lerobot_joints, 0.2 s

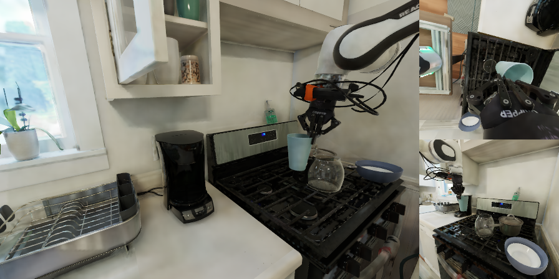R joints -1 -38 9 -150 10 120 81, 377 69 299, 13 5 -99, 97 20 14, 5. Camera 50 669 453, 85 -48 -22, -50 -87 -4
{"j1.pos": -1.0, "j2.pos": -38.3, "j3.pos": 9.1, "j4.pos": -149.9, "j5.pos": 9.8, "j6.pos": 119.5, "j7.pos": 80.6, "grip.pos": 5}

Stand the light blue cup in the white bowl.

{"j1.pos": -7.2, "j2.pos": -37.3, "j3.pos": 3.5, "j4.pos": -146.0, "j5.pos": 5.0, "j6.pos": 116.0, "j7.pos": 77.1, "grip.pos": 0}
